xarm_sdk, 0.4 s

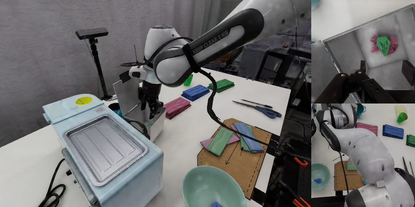R 725 199 126, 17 5 -98, -97 20 -15, 60. Camera 347 580 523, 55 -63 -55, -76 -65 0
arm.set_servo_cartesian([724.8, 199.1, 125.7, -171.2, 4.8, -100.9])
arm.set_gripper_position(579)

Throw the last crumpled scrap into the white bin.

arm.set_servo_cartesian([672.6, 208.5, 189.1, -172.6, 4.3, -100.5])
arm.set_gripper_position(588)
